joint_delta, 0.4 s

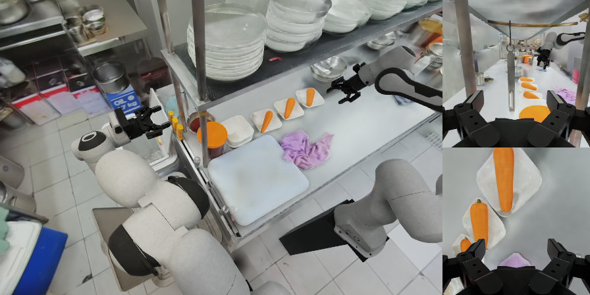R joints 65 -71 -93 -118 -54 120 2, 495 -621 172, 32 32 -89, -73 -51 -45, 85. L joints 7 48 11 -75 -88 75 79, 714 211 305, 1 -100 -2, -100 -1 -1, 85. Camera 149 305 946, 43 -28 -86, -52 -85 2

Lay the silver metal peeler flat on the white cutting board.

R501495499500496501500500 L511521492529494488484500
